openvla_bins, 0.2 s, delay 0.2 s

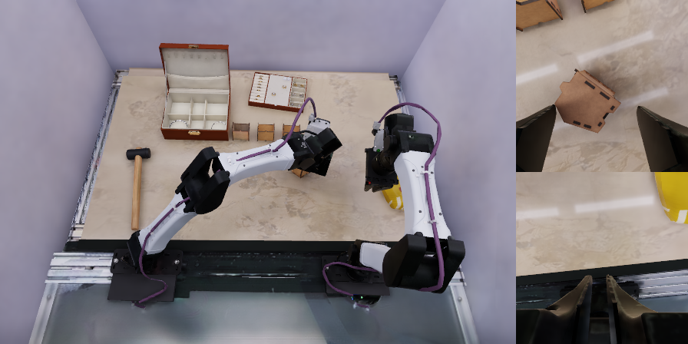R 313 39 891, 1 25 97, 99 11 -4, 15. L 151 -34 1025, 18 -17 97, 94 30 -13, 86. Camera 960, 2 -47 -88

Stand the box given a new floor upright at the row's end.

128 128 128 128 128 128 46 128 128 128 128 128 128 253
